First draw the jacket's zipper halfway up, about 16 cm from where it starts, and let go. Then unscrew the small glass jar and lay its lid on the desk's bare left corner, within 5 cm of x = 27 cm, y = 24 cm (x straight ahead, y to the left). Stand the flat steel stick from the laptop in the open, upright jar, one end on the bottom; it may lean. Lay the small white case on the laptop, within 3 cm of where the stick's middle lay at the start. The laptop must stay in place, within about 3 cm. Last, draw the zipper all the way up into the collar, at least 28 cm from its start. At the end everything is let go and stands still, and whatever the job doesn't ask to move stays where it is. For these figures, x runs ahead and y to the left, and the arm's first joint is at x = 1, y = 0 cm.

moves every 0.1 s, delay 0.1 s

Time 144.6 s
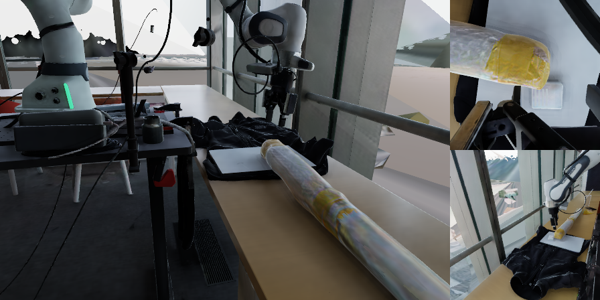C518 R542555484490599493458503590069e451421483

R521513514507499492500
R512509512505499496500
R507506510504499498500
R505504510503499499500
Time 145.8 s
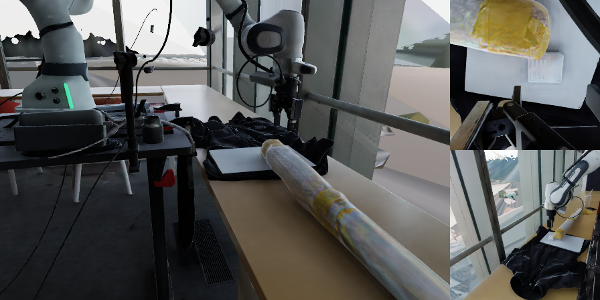C518 R549559488501600500457500590069e453425480

hold
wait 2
R499515500500501501500
R499528500499502501500
R500529500
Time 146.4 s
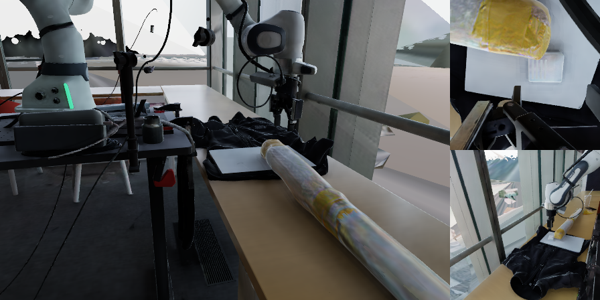C518 R549560488500600500457500590069e453426480

R502533500
R503531499
R504527498498502499500
R504523498498502499500
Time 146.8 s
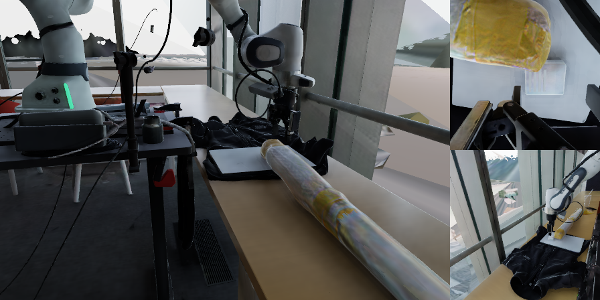C518 R548569489499600502458498591069e455431480

R505516497497502499500
R505513497497502499500
R504511497497502499500
R504511497497502500500
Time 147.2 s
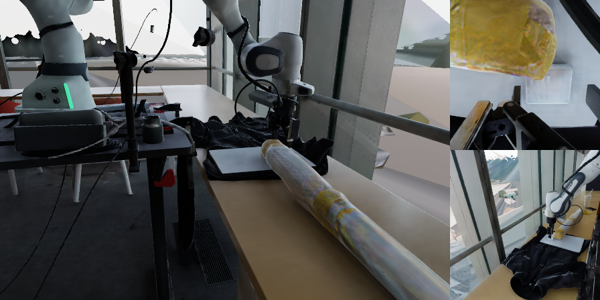C518 R548574489499600503458497591069e457435479

R503511497497501500500
R503512497496501500500
R502512498496501500500
R502509498496501499500
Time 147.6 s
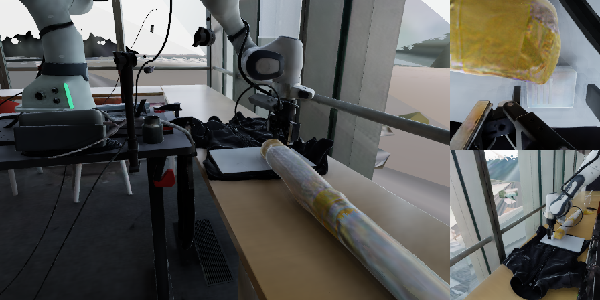C518 R549577489499600503458497591069e457438479

R503506498497501499500
R503503497497501499500
R503501496497501499500
R502501496497501500500
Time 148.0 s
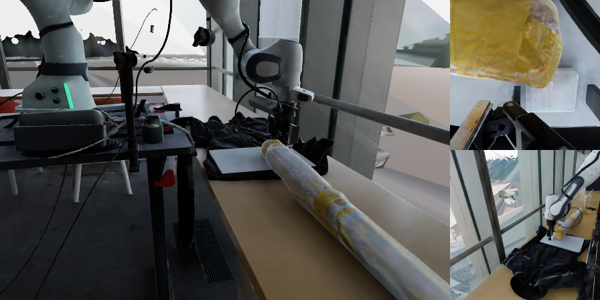C518 R549578489499600503458497591069e458439480

R502501496497501500500
R501501497497501500500
R501501499497501500500
hold
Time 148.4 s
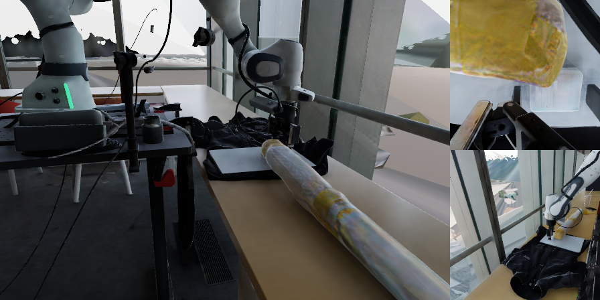C518 R549578488500600501459499591069e458439481

hold
hold
R499500497
R499500497
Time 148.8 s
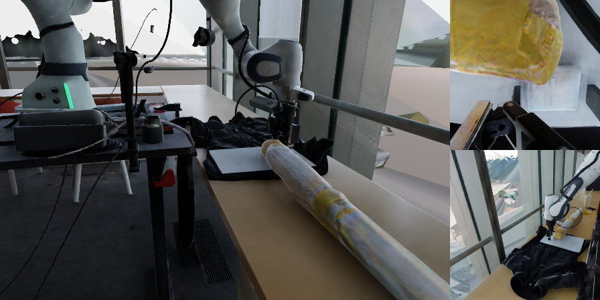C518 R549579489500600500459500591069e458439482

hold
hold
hold
hold
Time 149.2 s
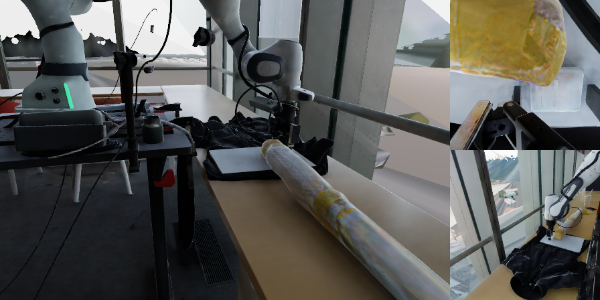C518 R549579488500600499459501591069e458439482

R499500500501500500460
R499500501501500500460
R499500501501500500460
R499500501501500500460
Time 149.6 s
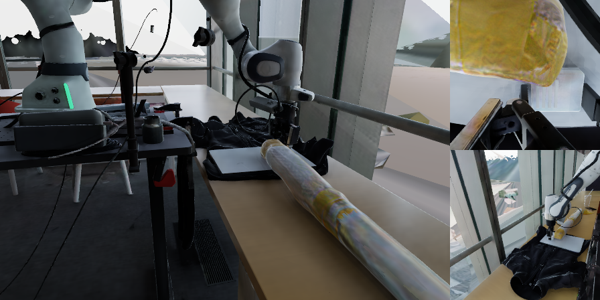C518 R549579488500600499459501591053e458439482

R499500502501500500460
R499500502501500500460
R499500502501500500460
hold
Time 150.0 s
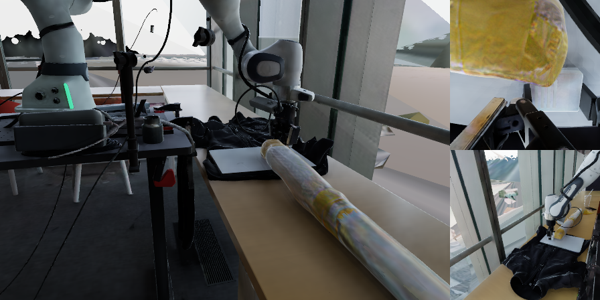C518 R549579488500600499459500591050e458439481

hold
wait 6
R503496503
R506492506
R509474508
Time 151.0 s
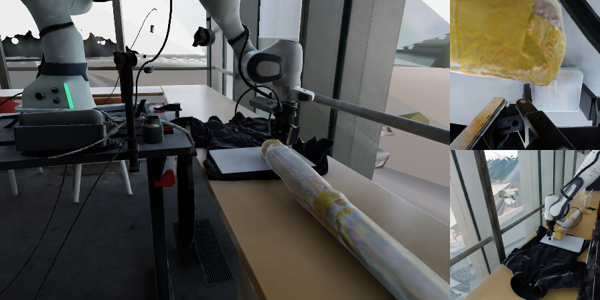C518 R549579489500600500459500591050e458439481

R511457508
R507432502
R500413496
R475423478
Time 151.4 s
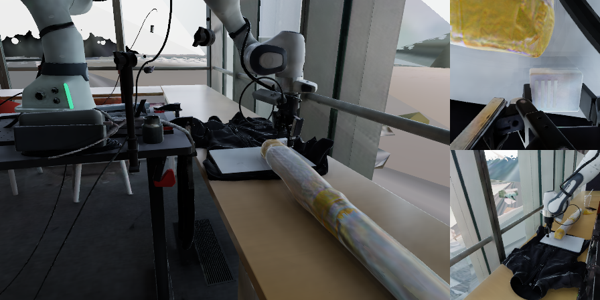C518 R553570491502600501459500591050e456434481

R450439461499501503490
R429466447500501503490
R419485441501500503490
R418497441
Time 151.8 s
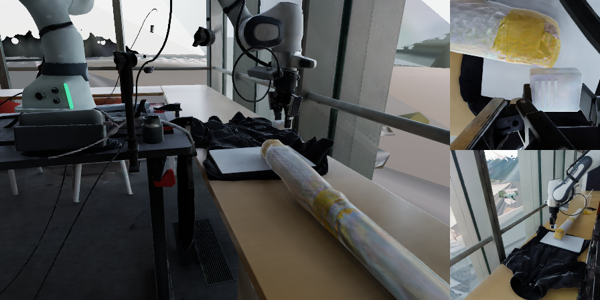C518 R545554480501600499459502591050e449419477

R420502443
R439524459
R458544473
R479552488
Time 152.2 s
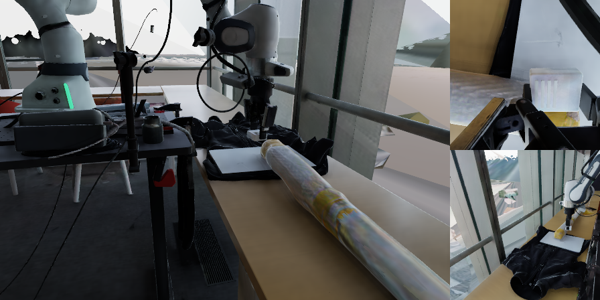C518 R524559463499600500460499591050e443412469

R495554496
R505544497
R510532495
R513520492497500499490
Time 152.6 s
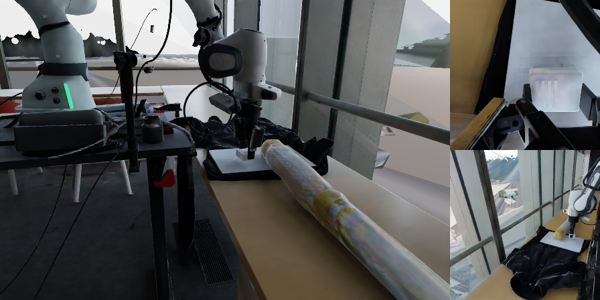C518 R518574463499600502460497591050e446419466

R513512491497500499490
R512506491497500499490
R511503491497500499490
R509501491497500499490
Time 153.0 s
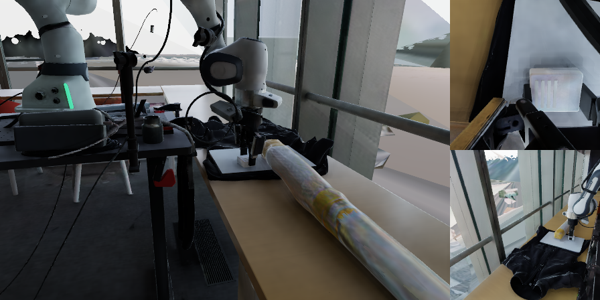C518 R519578463499600502459497591050e449423466

R509500491497500499490
R508500491497500500490
R508500491497500500490
R507501493
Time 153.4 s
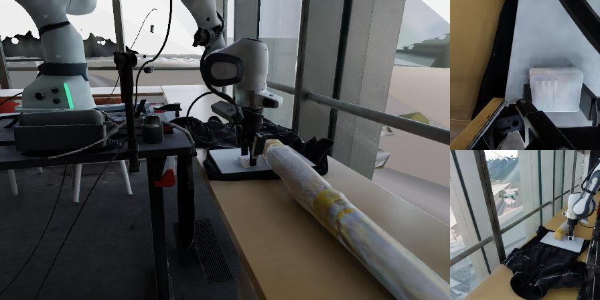C518 R520578463500600502459498591050e449423467

R504501496
R501501498
hold
hold
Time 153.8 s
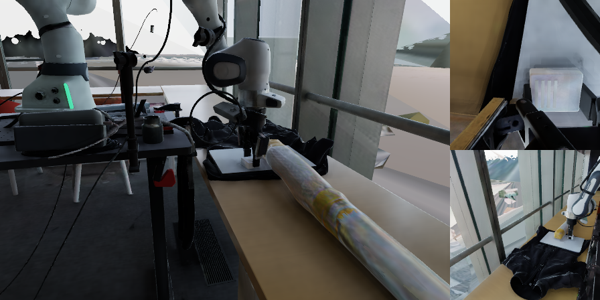C518 R522579461500600500459500591050e450424468

R498500500
R498500501
hold
hold
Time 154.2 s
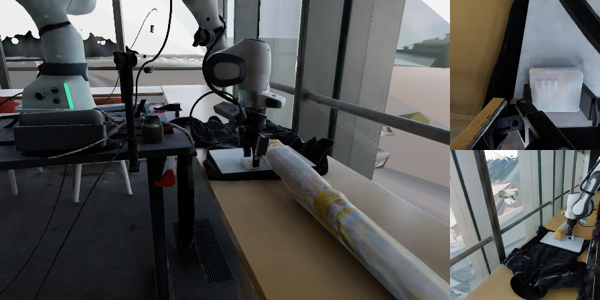C518 R521579461500600500459500591050e450424468

hold
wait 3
R499499501500500500516
R499499501500500500516
R499499501500500500516
